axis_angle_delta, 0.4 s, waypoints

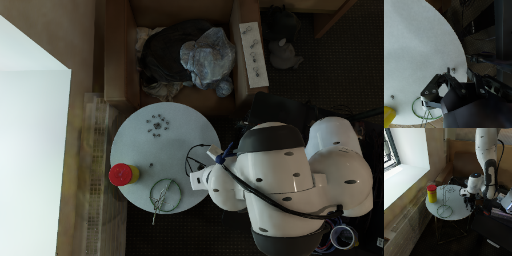R 275 129 -63, -2 0 -100, -95 33 1, 56. Camera 370 111 1011, 4 -15 -99, -96 -29 0

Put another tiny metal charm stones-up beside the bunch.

position: 1.2 -0.2 -0.8; rotation: 0.17 -0.54 0.83 1.7; gripper: 5.6
